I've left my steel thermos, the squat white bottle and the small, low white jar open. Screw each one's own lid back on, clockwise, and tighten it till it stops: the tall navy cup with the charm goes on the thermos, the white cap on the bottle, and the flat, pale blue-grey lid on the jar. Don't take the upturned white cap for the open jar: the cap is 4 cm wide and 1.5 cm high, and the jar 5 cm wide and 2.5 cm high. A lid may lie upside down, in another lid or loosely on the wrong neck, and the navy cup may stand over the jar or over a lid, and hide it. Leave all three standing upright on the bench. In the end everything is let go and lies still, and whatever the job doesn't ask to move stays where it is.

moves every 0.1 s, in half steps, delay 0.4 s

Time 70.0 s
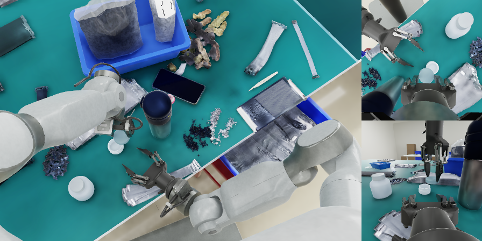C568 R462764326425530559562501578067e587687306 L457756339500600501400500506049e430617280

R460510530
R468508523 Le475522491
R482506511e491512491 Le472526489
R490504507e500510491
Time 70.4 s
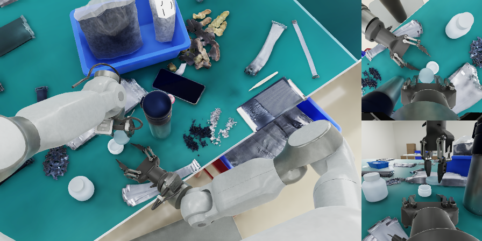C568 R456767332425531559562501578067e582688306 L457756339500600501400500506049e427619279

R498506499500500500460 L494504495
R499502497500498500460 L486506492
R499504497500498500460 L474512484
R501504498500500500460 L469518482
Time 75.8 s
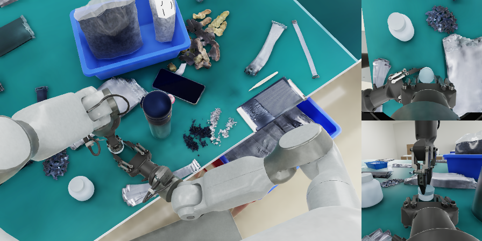C568 R450769336425529559562501578047e578690305 L451764335500600501458499591049e428620279

Le495504498
Le493504497
hold
hold
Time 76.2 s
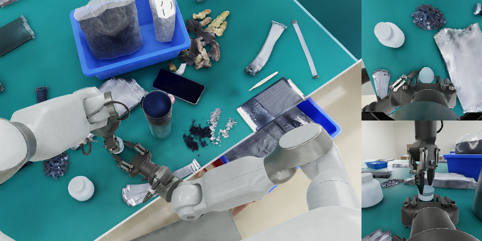C568 R450769336425529559562501578047e578690305 L451764335500600501471499596049e427621279

hold
hold
hold
hold
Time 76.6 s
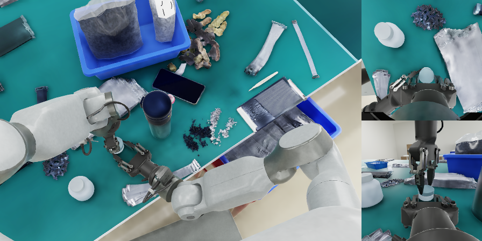C568 R450769336425529559562501578047e578690305 L451764335500600501471499596049e426621279

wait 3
L500500500500500500514
L500498500500500500514
L499498502500500500512e484512493
L497496507502500501505e484510493
L497498507
L497498507
L496498505
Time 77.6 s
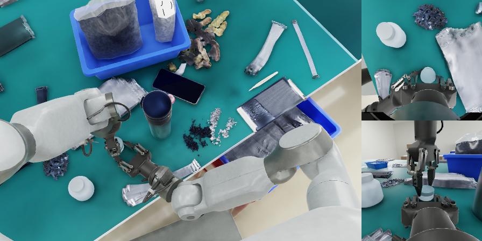C568 R450769336425529559562501578047e578690305 L451764334500600500472500596062e426622278

L498496505
L498498504500474500500
L499498502501448498500
L502500501501422498500
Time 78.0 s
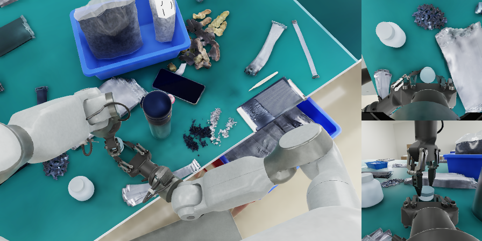C568 R450769336425529559562501578047e578690305 L451764334500600500471500596064e424623278

L503500497500404500500
L511502496499402497500
L509500495499402497500
L499500497500414500500
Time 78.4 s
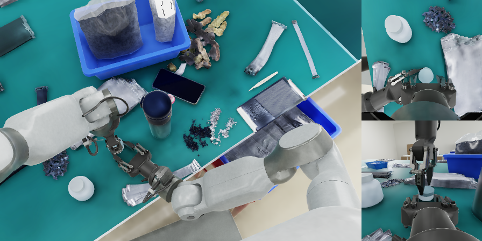C568 R450769336425529559562501578047e578690305 L450764335500600501438499579064e421625276

L501500494498424499500e504498502
L502502495498462499495e512490508
L497498503501494503495
L495498502501500503492
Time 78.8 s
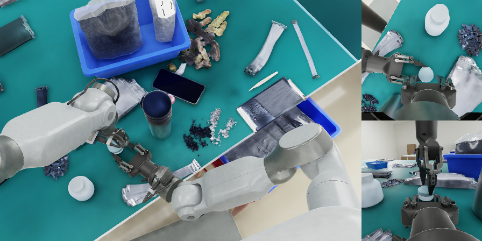C568 R450769336425529559562501578047e578690305 L451764335500600502405500530064e417630274

L500498500500500500492
L503500499500500500492
L502500501500500500492
L500500500500500500492
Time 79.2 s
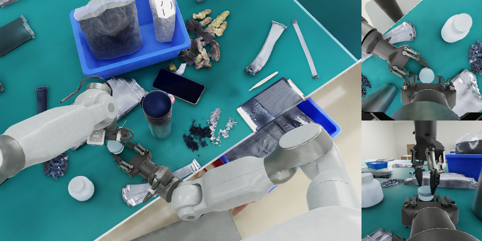C568 R450769336425529559562501578047e578690305 L451764334500600501400500506059e417629274

L500500500500500500492
L500500500500500500492
L500500500500500500495
L500500500500500500495
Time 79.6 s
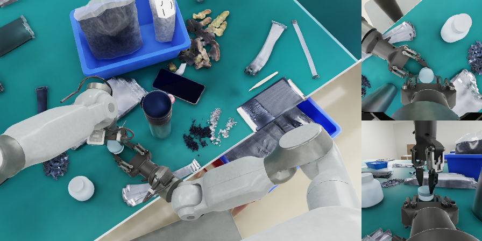C568 R450769336425529559562501578047e578690305 L451764334500600501400500505050e417629274

L500500500500514500506
L500500500500528500500
L500500500500538500500
L500500500500548500500
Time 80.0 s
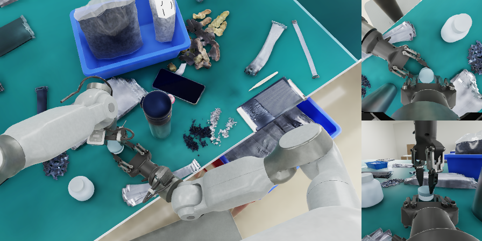C568 R450769336425529559562501578047e578690305 L451764334500600501400500505049e417629274

L500500500500550500500e525472513
L500500500500550500500e534466517
L500500500500552500500
L500500500500552500500
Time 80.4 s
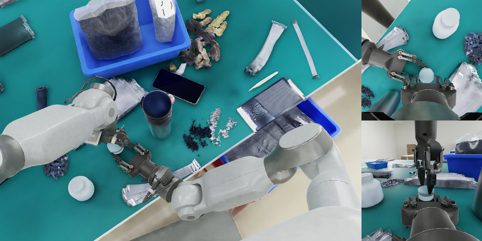C568 R450769336425529559562501578047e578690305 L451764334500600501406500534049e418628275

L500500500500542500500
L500500500500532500500
L502500501500518500514
L503500499500504500514
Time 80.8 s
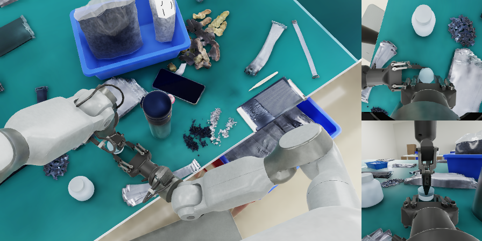C568 R450769336425529559562501578047e578690305 L451764334501600501425500567049e423623277

L500500500500500500512
L498500499500500500505
L498498499
hold
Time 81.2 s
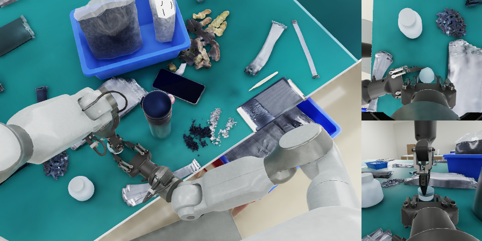C568 R450769336425529559562501578047e578690305 L451764334501600501436500576060e425622278

hold
hold
L500500500500474500500
L500500500500450500500
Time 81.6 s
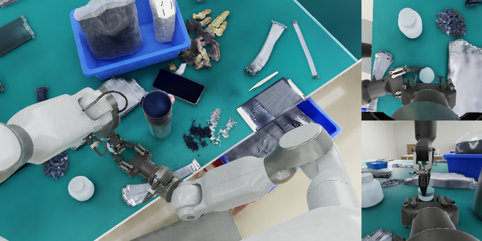C568 R450769336425529559562501578047e578690305 L451764334501600501436500576064e424622278

L505502498498426499500
L508504497498408499500
L507502499501422498500e493514497
L504500500501436498500e502502501
L498500499499468502495
L502500501500494500495
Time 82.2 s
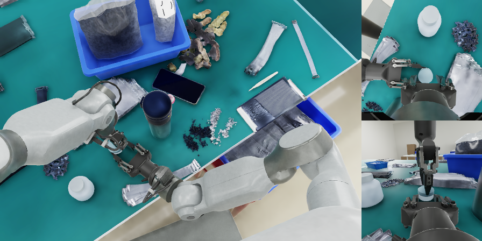C568 R450769336425529559562501578047e578690305 L450764335500600501406499533064e420625276

L502502501500500500492
L502500501500500500492
L503500499500500500492
L502500501500500500492
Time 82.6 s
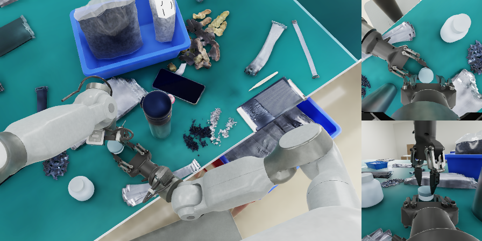C568 R450769336425529559562501578047e578690305 L451764334500600501400500506061e419627275

L503500499500500500492
L503502499500500500492
L500502500500500500492
L500500500500500500495
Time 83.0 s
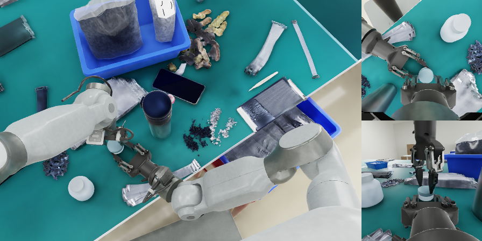C568 R450769336425529559562501578047e578690305 L451764335500600501400500506051e419627275

L500500500500500500495
L500502500500516500506
L500502500500532500500
L500500500500548500500
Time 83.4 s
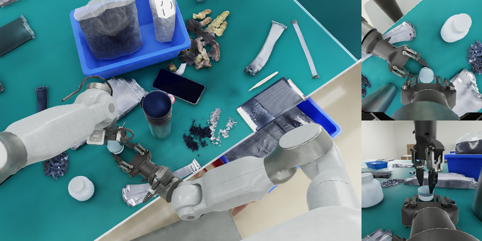C568 R450769336425529559562501578047e578690305 L451764335500600501400500506048e419627275

L500500500500558500500
L501500498500560500500
L501500498500562500500e533472515
L500500500500562500500e538468517
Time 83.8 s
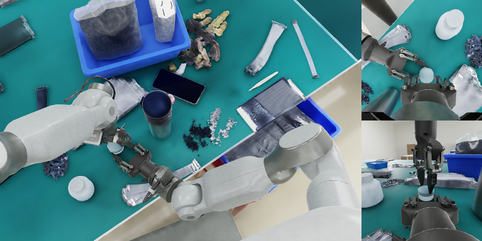C568 R450769336425529559562501578047e578690305 L451764335500600501404500528048e420626276

L498498499499562502500
L501498498499562502500
L501498498500562500500
L500498500498550499500e495504498
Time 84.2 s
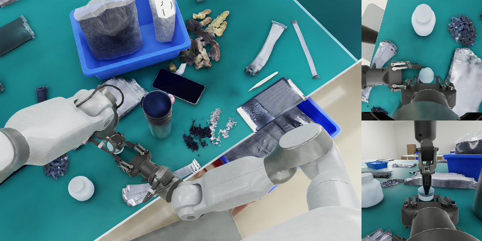C568 R450769336425529559562501578047e578690305 L451764335501600501427500568048e424623277

L504498502498540499500e485512495
L510498502499520497500
L511498500501506498500
L511498500
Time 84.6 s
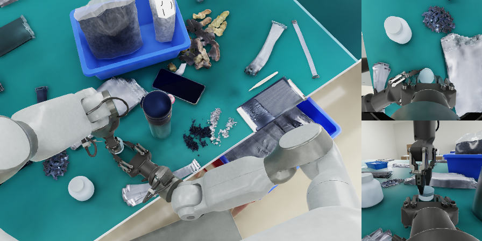C568 R450769336425529559562501578047e578690305 L450764334499600500463500593049e428620279

L509498500
L509498500
L509498500
L509498500
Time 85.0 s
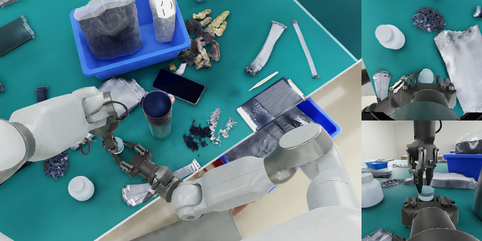C568 R450769336425529559562501578047e578690305 L450764334500600500471500596048e427621279

L509498500
L508498501
L508498501
L509498500
L507498499
L506498501
L506498501
L506498501
L506498501
L506498501
L506498501
R500502500501500498520 L506498501499500497528
R500502500501500498520 L506498501499500497528
R502502501501500498518 L494500499501498503519e476516489
R505500504500500500506 L485502500500498504505e467522485
R511496500 L497492497
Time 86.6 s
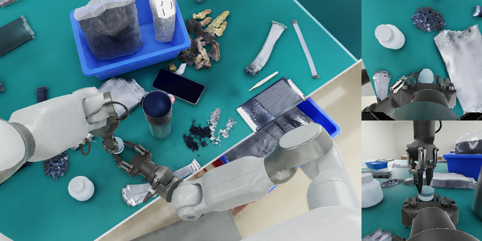C568 R450769336425529559562501578048e578690305 L452764334502600500472500596055e426621278

R518494495 L497478503
R530484483 L487448501
R537474473 L481428498e463460470
R551458466 L475416497e457452463
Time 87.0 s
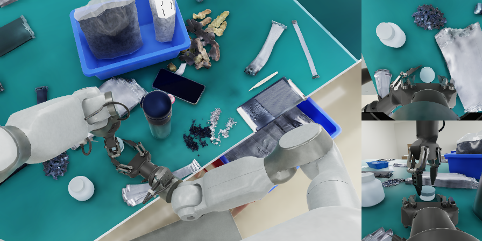C568 R450769335424530558561501579066e579690305 L452763334501600500471501596075e423621277

R564448465 L474414495
R569450474 L472432494
R566452480 L473452497
R548458491e553478489 L484478497
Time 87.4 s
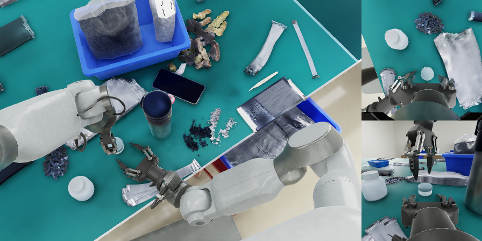C568 R459766329425531558562501579066e586687305 L449751333501600499471501596075e420614273

R532466497e540484490 L488490501
R513474501 L493498501
R498482504 L492498503
R492484503 L492496503
